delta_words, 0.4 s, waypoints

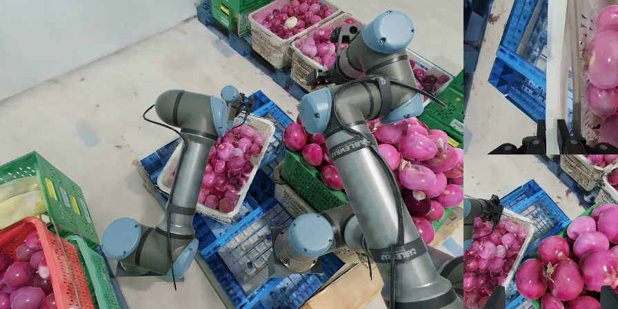R 275 580 564, 0 89 46, 100 0 0, 88. L 40 1142 951, 20 88 44, -36 48 -80, 14. Camera 1496, -1 87 50, 100 1 0

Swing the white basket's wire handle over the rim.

L right 12 up 6 away 26 tipnear 7 tipleft 3 close 1
